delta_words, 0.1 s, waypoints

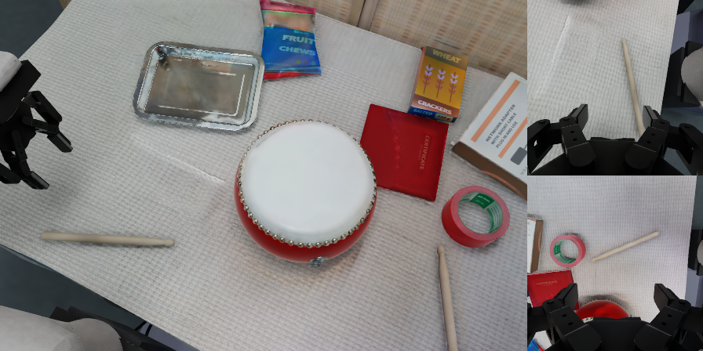R 308 471 116, 0 100 2, -43 2 -90, 85. L -329 627 299, 35 90 -26, -25 -18 -95, 65. Camera 783, 0 91 41, 100 0 0

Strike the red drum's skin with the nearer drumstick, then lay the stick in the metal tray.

L left 47 down 62 near 41 tipaway 1 ccw 8 tipright 11 close 3
